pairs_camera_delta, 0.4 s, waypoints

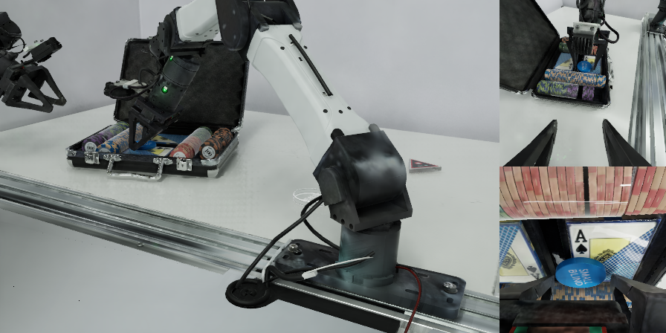R -215 -55 996, -52 76 38, -22 31 -92, 59. L -392 -127 996, 81 56 14, -6 33 -94, 61. Camera 318, 1 -95 -32

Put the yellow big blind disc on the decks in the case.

R: position x=+14 y=-35 z=-14 rotation rx=+0.6 ry=+1.4 rz=+0.2 grip=+12 | L: rotation rx=+0.1 ry=+0.1 rz=+0.0 grip=+1
